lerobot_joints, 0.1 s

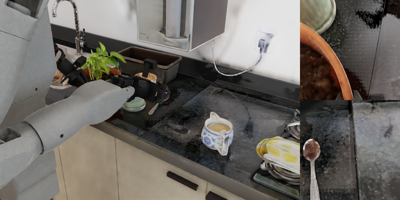R joints 32 -3 -3 125 -5 -27 0, 438 -254 151, 92 -2 -40, -3 -100 -2, 89. L joints -10 41 -30 -121 -9 29 41, 366 49 100, 29 -66 -69, -96 -22 -19, 9. Camera -400 -844 660, 71 53 -47, 60 -80 0
{"right_j1.pos": 31.6, "right_j2.pos": -2.7, "right_j3.pos": -3.3, "right_j4.pos": 124.9, "right_j5.pos": -5.1, "right_j6.pos": -26.8, "right_j7.pos": -0.1, "right_grip.pos": 99, "left_j1.pos": -10.2, "left_j2.pos": 40.6, "left_j3.pos": -29.5, "left_j4.pos": -121.0, "left_j5.pos": -8.7, "left_j6.pos": 28.9, "left_j7.pos": 40.8, "left_grip.pos": 10}

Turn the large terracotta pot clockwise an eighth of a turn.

{"right_j1.pos": 31.6, "right_j2.pos": -2.7, "right_j3.pos": -3.3, "right_j4.pos": 124.9, "right_j5.pos": -5.1, "right_j6.pos": -26.8, "right_j7.pos": -0.1, "right_grip.pos": 99, "left_j1.pos": -8.6, "left_j2.pos": 43.1, "left_j3.pos": -29.9, "left_j4.pos": -120.1, "left_j5.pos": -7.9, "left_j6.pos": 25.3, "left_j7.pos": 44.4, "left_grip.pos": 0}
